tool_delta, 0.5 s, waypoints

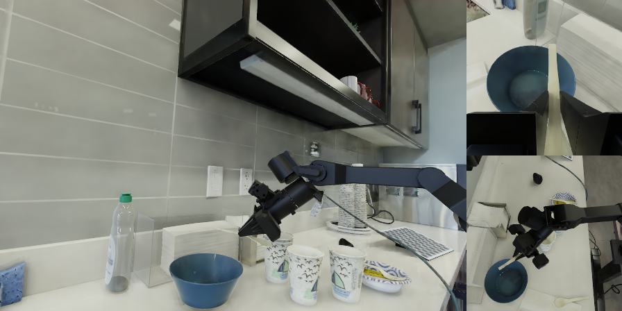R 33 144 574, -76 63 15, 11 -11 99, 9. Camera 295, 0 -8 100, 100 -6 0

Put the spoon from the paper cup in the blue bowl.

R518467580507513513495
